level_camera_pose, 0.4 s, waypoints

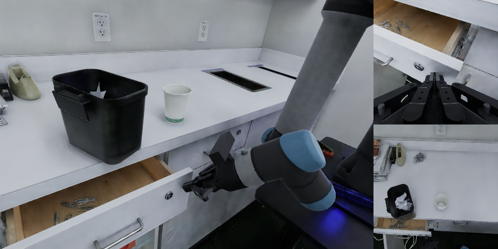R 53 402 396, -66 69 29, 40 0 92, 1. Camera 329, 5 49 87, 99 -11 0
R513600349434569529540500592001

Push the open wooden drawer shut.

R509600354435568534545499589000
